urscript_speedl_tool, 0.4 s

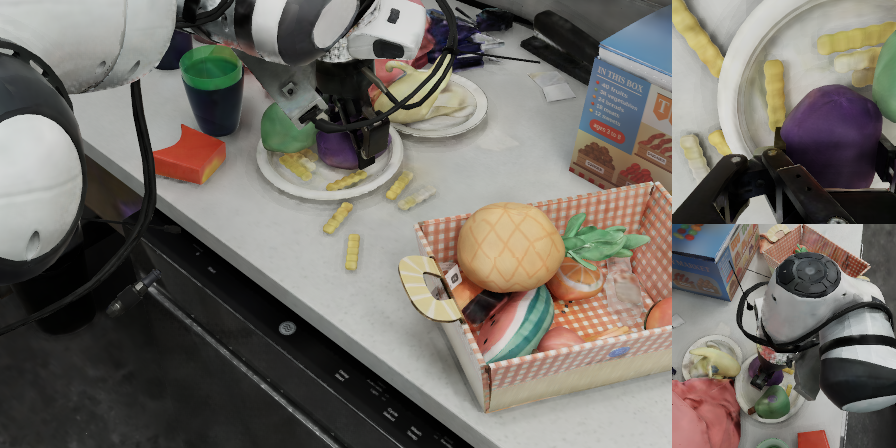R 19 602 801, 9 98 19, -52 -11 85, 59. Camera 632, 0 67 74, 100 0 0

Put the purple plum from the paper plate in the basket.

speedl(in_tool([0.001, -0.001, -0.006, 0.01, 0.00, 0.00]), a=5)
rq_move(201)
